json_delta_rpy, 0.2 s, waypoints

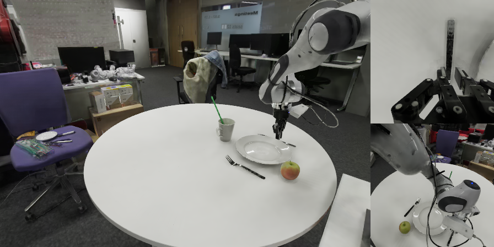R 457 -441 26, -10 0 -100, 2 100 0, 22. Camera 174 563 555, 63 -65 -43, -72 -69 -2

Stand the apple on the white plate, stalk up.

{"arm": {"position": {"x": -3.3, "y": 16.6, "z": 67.9}, "rotation": {"roll": 0.2, "pitch": -0.4, "yaw": 0.4}, "grip": 0.38}}
